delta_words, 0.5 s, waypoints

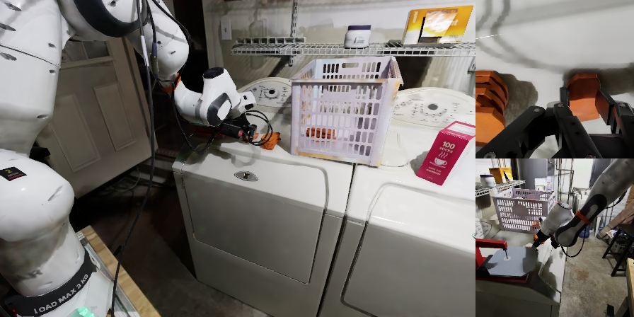R 24 435 878, 31 86 42, -81 0 59, 34. Camera 449, -2 52 85, 100 4 0

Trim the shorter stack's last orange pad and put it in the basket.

R left 8 up 100 away 4 tipaway 0 close 34
